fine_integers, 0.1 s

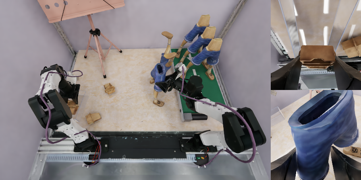R 324 -98 195, 59 81 0, 78 -57 -28, 59. L 245 436 101, 0 -1 -100, -6 -100 1, 56. Camera -117 19 860, 50 3 -87, 0 -100 -4
32442,-9754,19492,-16894,-5810,-14617,5880,24515,43610,10070,31261,-996,-5,5559

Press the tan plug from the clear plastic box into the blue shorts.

32442,-9754,19492,-16899,-5808,-14614,1804,24234,40220,12552,31213,1821,211,1489
